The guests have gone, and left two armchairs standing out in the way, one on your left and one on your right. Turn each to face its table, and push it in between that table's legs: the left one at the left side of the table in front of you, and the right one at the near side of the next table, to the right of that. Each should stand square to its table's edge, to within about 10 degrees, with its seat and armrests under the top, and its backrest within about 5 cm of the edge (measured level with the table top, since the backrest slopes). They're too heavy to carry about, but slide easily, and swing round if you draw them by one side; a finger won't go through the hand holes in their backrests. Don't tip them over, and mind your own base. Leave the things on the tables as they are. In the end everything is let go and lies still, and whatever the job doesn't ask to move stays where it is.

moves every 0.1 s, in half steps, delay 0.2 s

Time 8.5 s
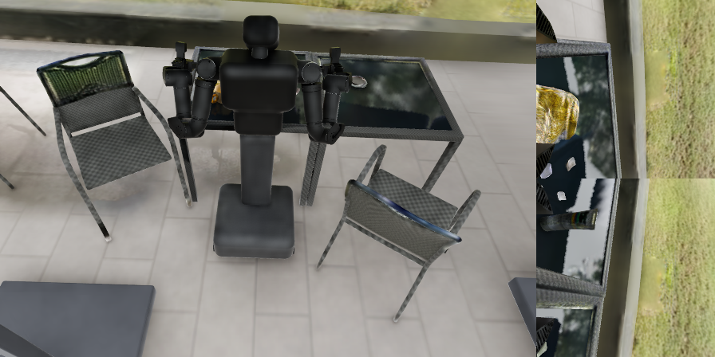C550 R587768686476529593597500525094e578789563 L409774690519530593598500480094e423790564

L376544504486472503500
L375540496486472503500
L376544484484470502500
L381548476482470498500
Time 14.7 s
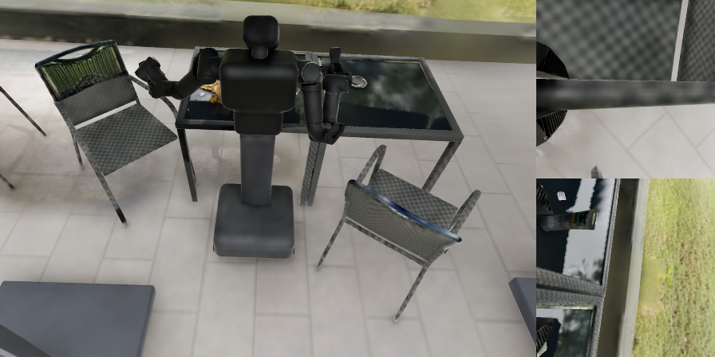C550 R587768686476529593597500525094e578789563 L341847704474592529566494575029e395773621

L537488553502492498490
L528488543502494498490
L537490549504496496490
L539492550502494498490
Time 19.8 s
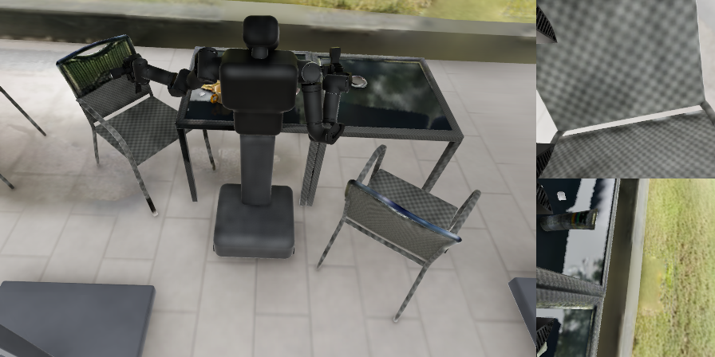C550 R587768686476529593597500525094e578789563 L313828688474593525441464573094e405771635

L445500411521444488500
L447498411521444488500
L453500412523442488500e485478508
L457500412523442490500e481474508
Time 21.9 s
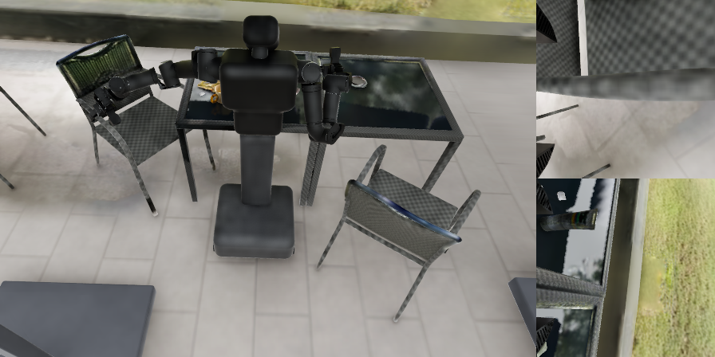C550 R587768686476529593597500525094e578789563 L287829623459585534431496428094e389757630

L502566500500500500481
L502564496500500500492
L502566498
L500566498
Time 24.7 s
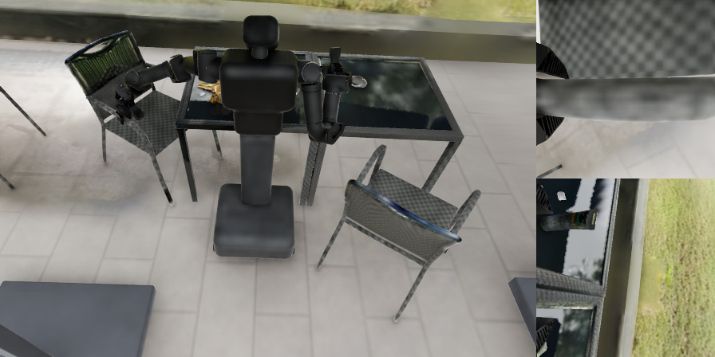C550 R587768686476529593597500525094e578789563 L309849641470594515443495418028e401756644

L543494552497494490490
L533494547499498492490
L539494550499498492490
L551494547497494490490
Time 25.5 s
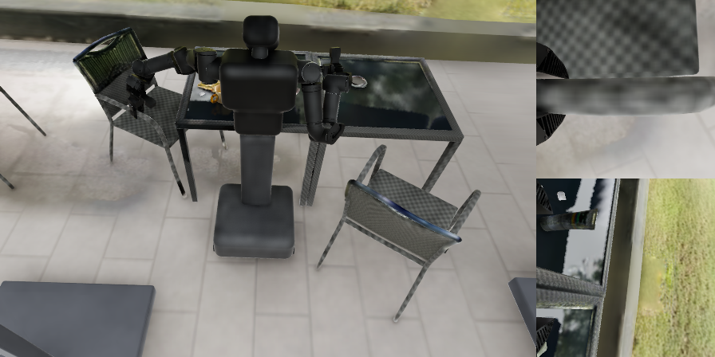C550 R587768686476529593597500525094e578789563 L325849653480598506450495413028e406749651

L547498528501496492490
L562498522499492488490
L550498519499494490490
L549498509499494490490
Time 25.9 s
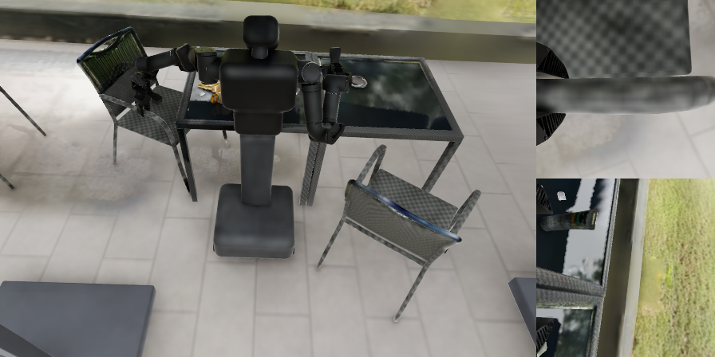C550 R587768686476529593597500525094e578789563 L335848656485599502454495411028e409747655

L564498502497492488490
L553500503497494490490
L550500495497494490490
L565500488497490486490
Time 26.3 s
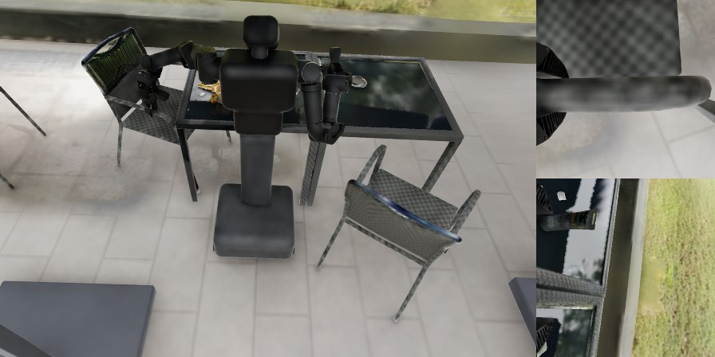C550 R587768686476529593597500525094e578789563 L346848657492600500458496409028e414745658

L553500489497492488490e513480511
L545500490497494490490e511478511
L500500500500500500490
L500500500500500500490
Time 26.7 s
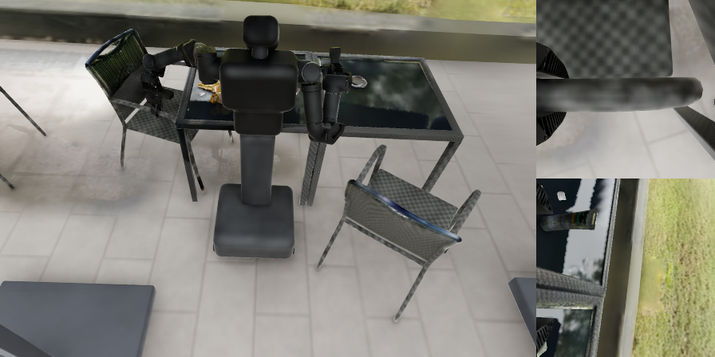C550 R587768686476529593597500525094e578789563 L354848655498600497462497407028e417744659

L496500502
L480502506
L482500506
L488500505
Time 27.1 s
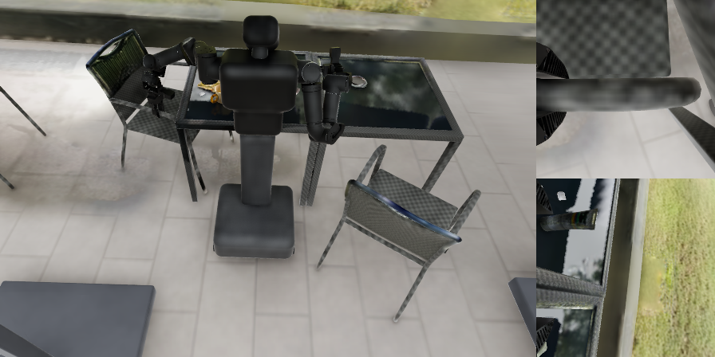C550 R587768686476529593597500525094e578789563 L356848655500600496463496407028e417742660

L494500505
L494500505
L494500505502500502540
L494500505502500502540
L498500502500500500540
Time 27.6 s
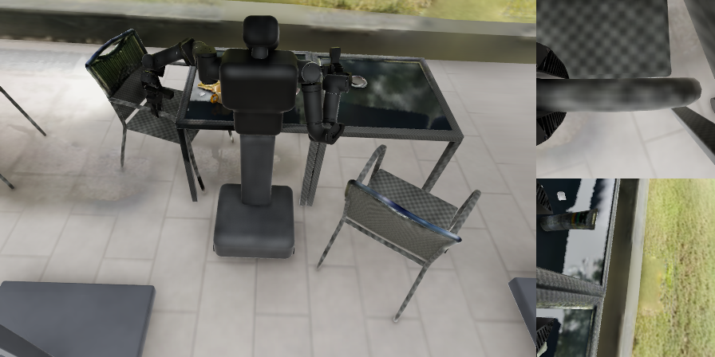C550 R587768686476529593597500525094e578789563 L354848655499600496463496407030e415742659

L502500498500500500522
L502500498500500500509
hold
hold
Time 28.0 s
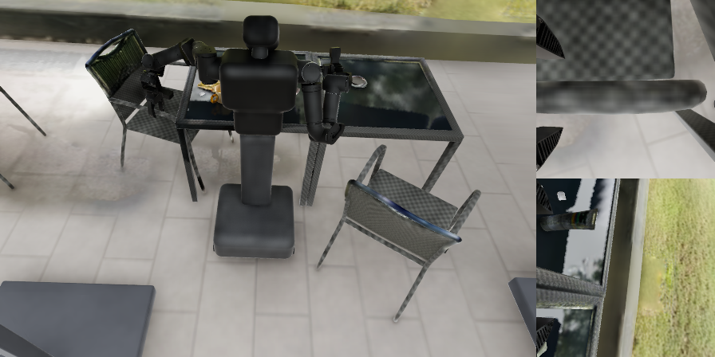C550 R587768686476529593597500525094e578789563 L354848656499600498463497407071e415742659

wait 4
L481502508502500504500
L462502518507500507500
L431502529511500513500
L411502537514500519500
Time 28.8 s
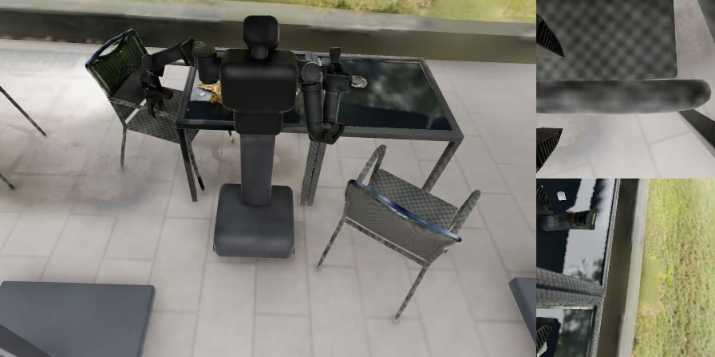C550 R587768686476529593597500525094e578789563 L352848656497600498463497407072e414742659

L399502540516500521500
L398504542516498521500
L396504542516498521500
L400506546518500520500
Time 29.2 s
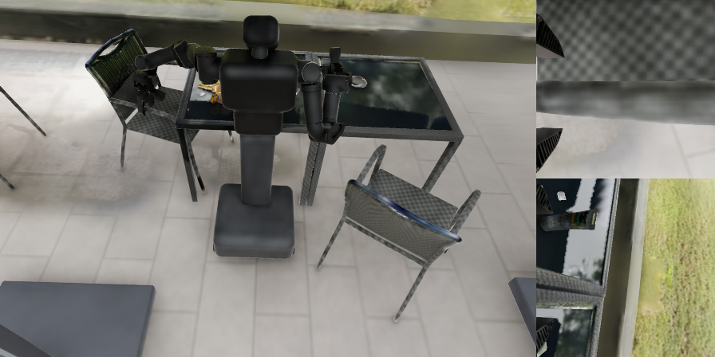C550 R587768686476529593597500525094e578789563 L333848664483598508464502407072e406743654

L404506544518500520500
L410506541516500519500
L429504535512500515500
L450502527509502511500
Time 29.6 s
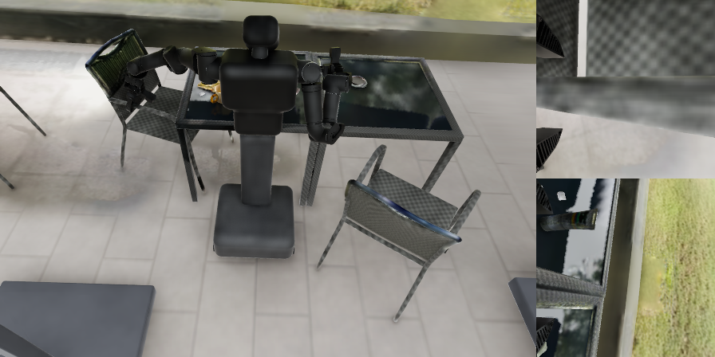C550 R587768686476529593597500525094e578789563 L311849673468593519464507407072e394746643

L478502518506502503500
L495502507e485508473
L503502506e500500500
L506498518506500497500e507498513
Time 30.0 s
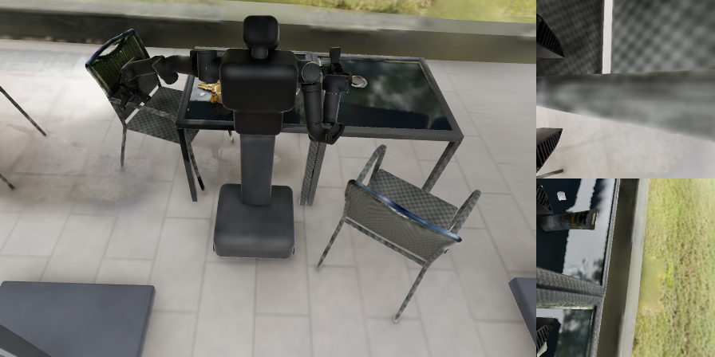C550 R587768686476529593597500525094e578789563 L302850675462590523463508407072e385750629

L509496525510498497500e507496513
L508496521510496497500e507498511
L493488511506496501500
L486488497e502502500
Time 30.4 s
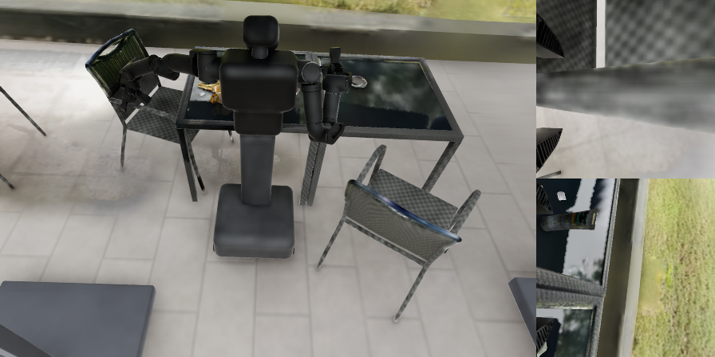C550 R587768686476529593597500525094e578789563 L304851676464590524462509408072e384750629

L492494503e499508494
L496500496e500508496
L501504494
L510508501
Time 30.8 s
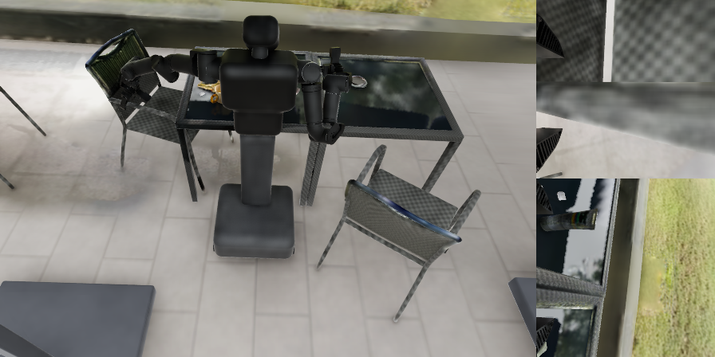C550 R587768686476529593597500525094e578789563 L302849677462589525464511407072e385750630

L513506509
L508506503
L504504498
hold
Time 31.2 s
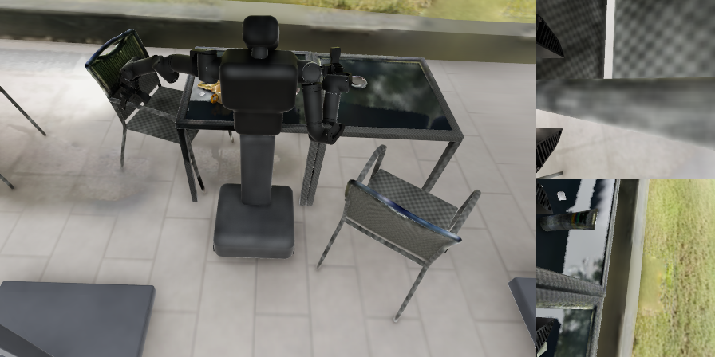C550 R587768686476529593597500525094e578789563 L302849677462589525464511407072e385750630

hold
hold
hold
hold
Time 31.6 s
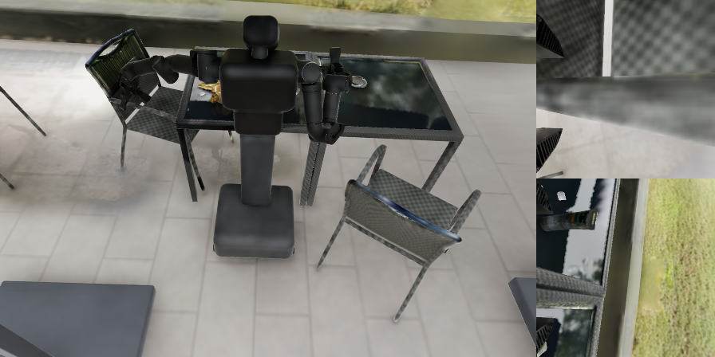C550 R587768686476529593597500525094e578789563 L302849677463589525463510407072e385750630

hold
L508508499
L516514496498500498500
L512508499498498498460e507500509
L500500498500498500460
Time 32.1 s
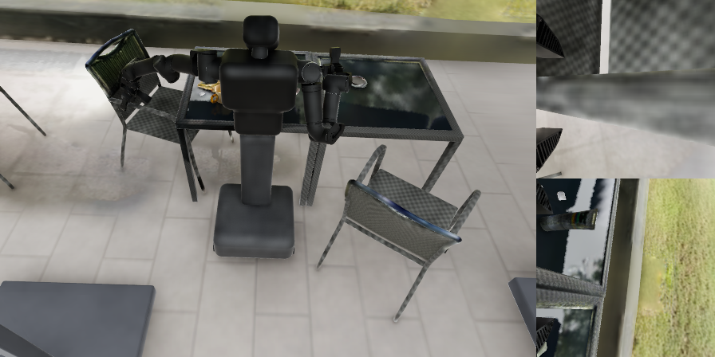C550 R587768686476529593597500525094e578789563 L304851677463590525463510408072e386750631

L498498498500500500460
L500498502500500500460
L498498502500500500467
L501498506502500500474
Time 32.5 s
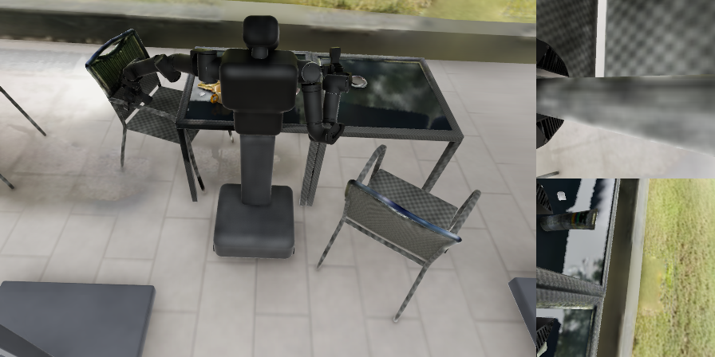C550 R587768686476529593597500525094e578789563 L304852676463590523464509407030e387750633

L501498506502500500474
L500500504500500500474
L504498502
L508498499500502498490
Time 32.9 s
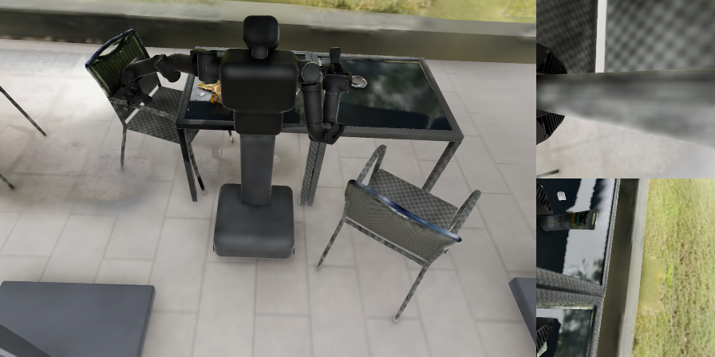C550 R587768686476529593597500525094e578789563 L304852675463590523464509407027e387750633

L516496494498500496490
L519494492497500494490
L525492487495500494490
L525490484495500494490
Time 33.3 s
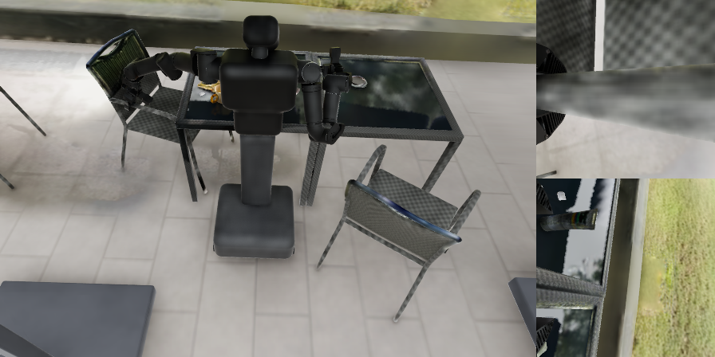C550 R587768686476529593597500525094e578789563 L307852675465591523464509407027e389749636

L528490479493500493490
L530490477493500493490
L536492474493498491490
L540492474493498491490
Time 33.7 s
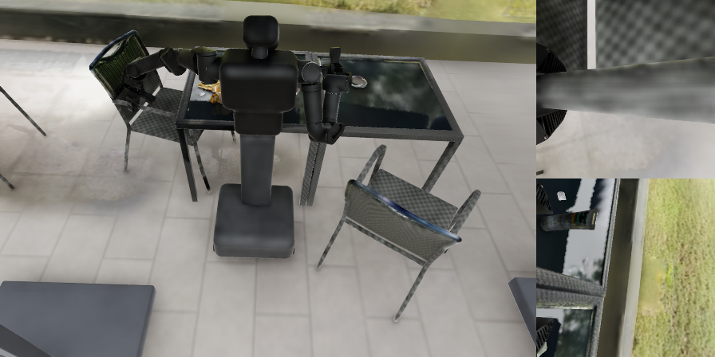C550 R587768686476529593597500525094e578789563 L314851672471594520464508407027e394746643

L547492471493496489490
L553494469491494487490
L557496466490492485490
L561496466490492483490
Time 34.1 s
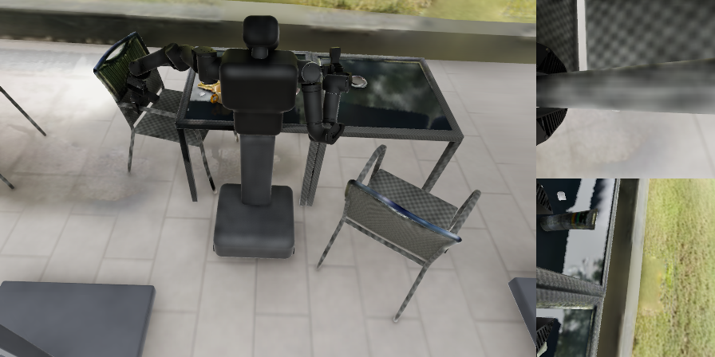C550 R587768686476529593597500525094e578789563 L324851666478596515466507406028e399743649

L565496465490492483490
L565496467490490483490
L567498469490490481490
L569498469490492481490
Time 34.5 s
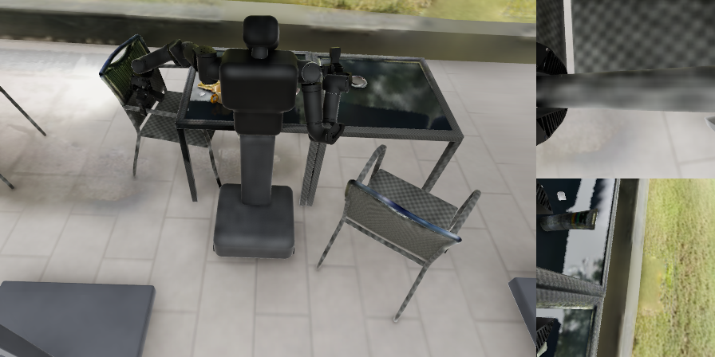C550 R587768686476529593597500525094e578789563 L336850660489599508472505404028e403741653

L571500469490492481490
L573498469490492479490
L573498469490490479490
L573498467490490479490
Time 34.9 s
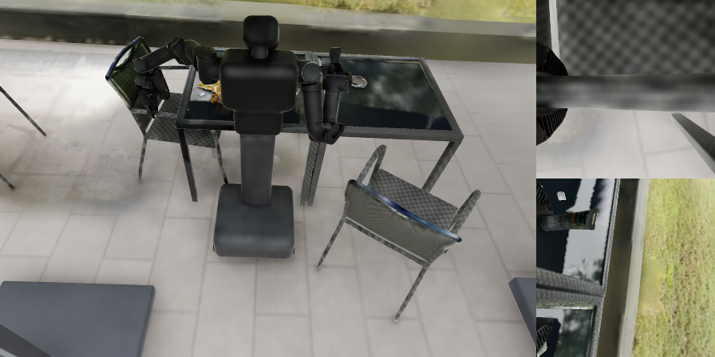C550 R587768686476529593597500525094e578789563 L349850655501600502478502403028e405739655

L569498469492492481490
L561498470492494483490
L550500475492494485490
L540500478495494488490
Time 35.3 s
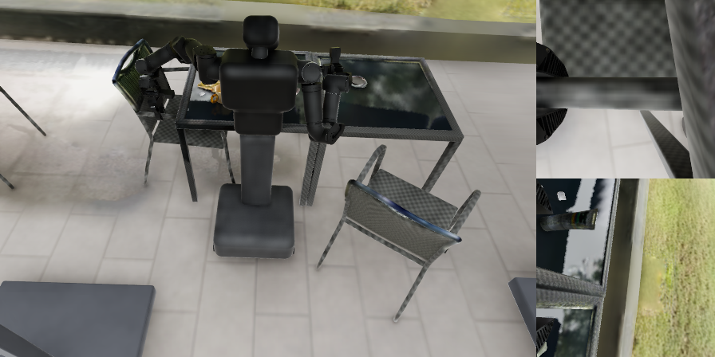C550 R587768686476529593597500525094e578789563 L362850650513599498483500401028e406738656

L536498480495494490490
L534498481495496490490
L528498483495496490490
L523498484495498492490
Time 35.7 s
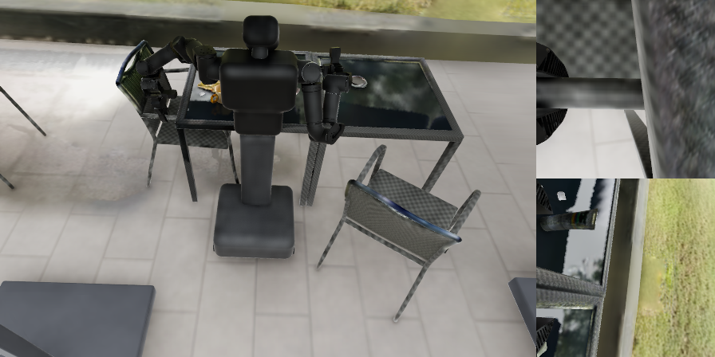C550 R587768686476529593597500525094e578789563 L368850647520598496486499401028e407738656

L521498486497498494490
L519498486495498494490
L519498486495498494490
L519498486495496494490
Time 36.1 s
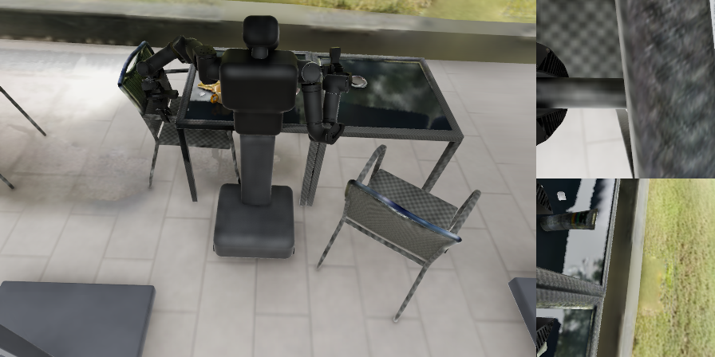C550 R587768686476529593597500525094e578789563 L372850646523597496487499401028e407738656

L517498486495496494490
L511498489498498496540
L509498489498500496540
L505500491498500498540
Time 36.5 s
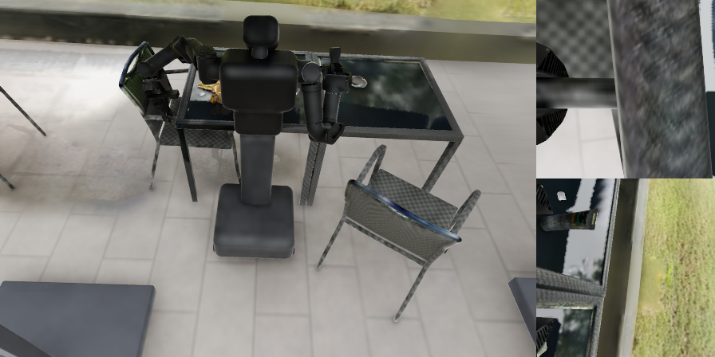C550 R587768686476529593597500525094e578789563 L374850645525597495489498401029e407738656

L501500494498498498537
L501500494498498498524
L500500496498500500514
L502500496500500500505
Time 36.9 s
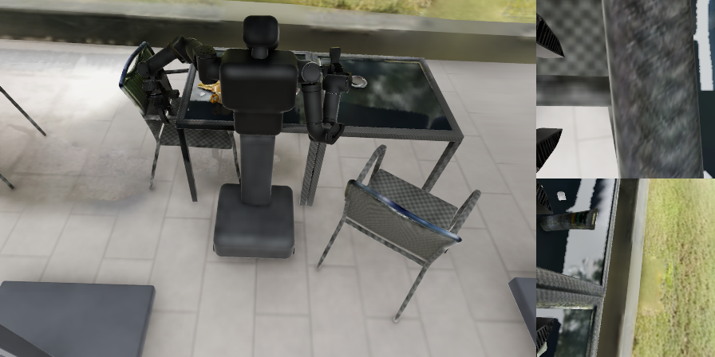C550 R587768686476529593597500525094e578789563 L375850644526596495489498401077e407738656

hold
hold
hold
hold
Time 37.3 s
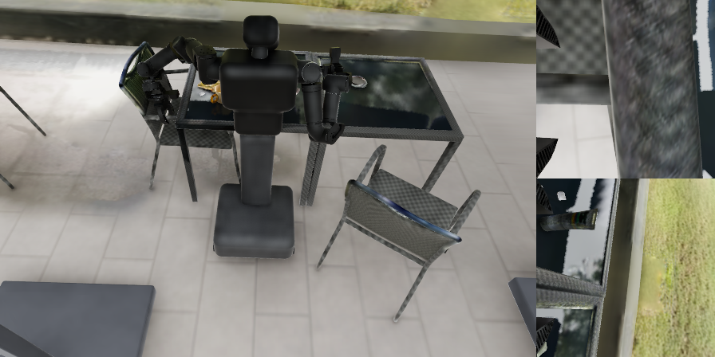C550 R587768686476529593597500525094e578789563 L375850644526596495489497401087e407738656

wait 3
L498476500500500500507
L498452500500500500507
L493418511500500500506
L489394515
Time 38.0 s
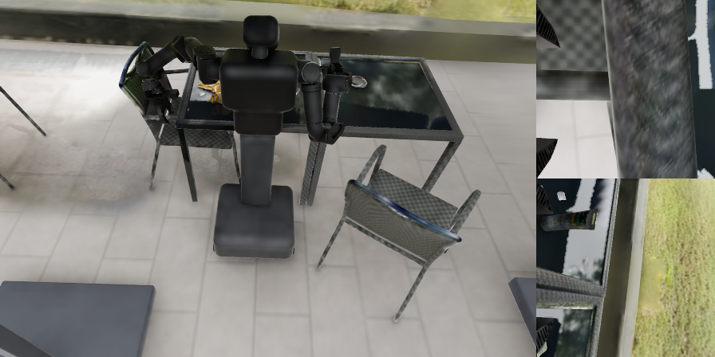C550 R587768686476529593597500525094e578789563 L375847643527596494489497401089e407735657

L458390540507516511500
L433396559514530519500
L421404576518538520500e506416497
L413412577518540520500
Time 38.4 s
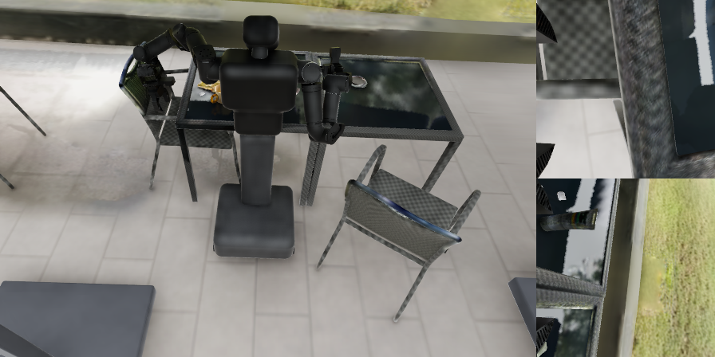C550 R587768686476529593597500525094e578789563 L369827647522597494481498402094e409722659

L416414583520540520500
L416412581520542520500
L416410581522546520500
L417412580522548520500
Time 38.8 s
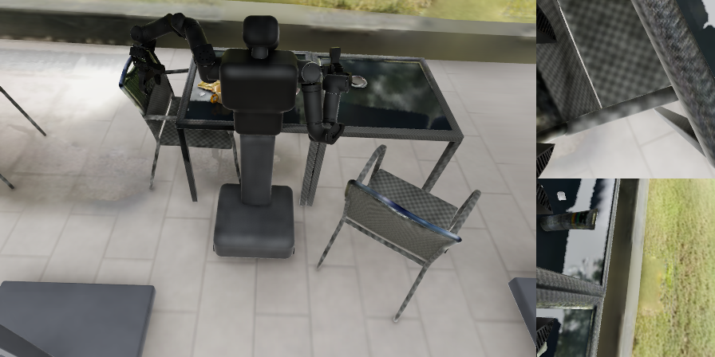C550 R587768686476529593597500525094e578789563 L352809662507600502453505412094e409708657

L421416576524550518500
L423420576526554518500
L428432569526554518500
L436440567526554516500
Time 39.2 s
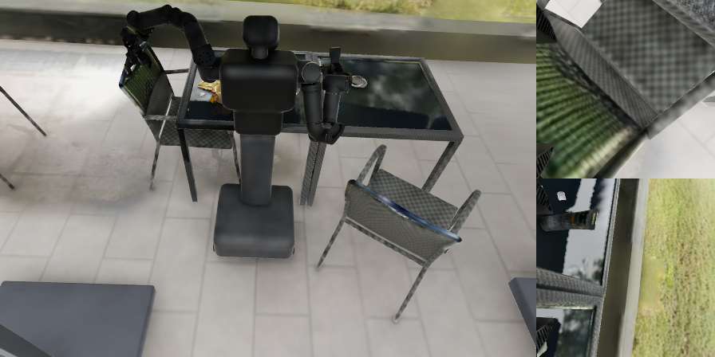C550 R587768686476529593597500525094e578789563 L335791678497598517423509436094e407701653

L443456558523554514500
L445468554523554514500
L458484544521546510500
L469496535517538506500
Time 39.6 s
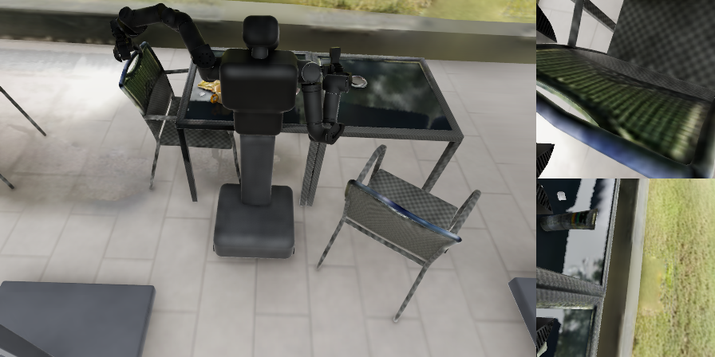C550 R587768686476529593597500525094e578789563 L322781691498593537404508474094e400699649

L480504524513530505500
L483506516509522505500
L493504509504510502500
L498502504
